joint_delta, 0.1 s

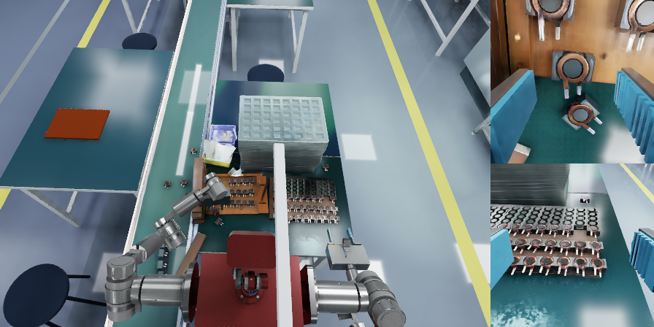R joints 47 -93 80 124 -34 -12 -154, 288 -382 176, 94 2 -34, 2 -100 1, 74. L joints -128 -99 143 -74 -25 104 -65, 425 162 65, 0 1 -100, 16 -99 -1, 50. Camera -107 18 1342, 53 1 -85, 3 -100 1

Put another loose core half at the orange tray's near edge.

R501503503499503501502500 L535476480474547528394499
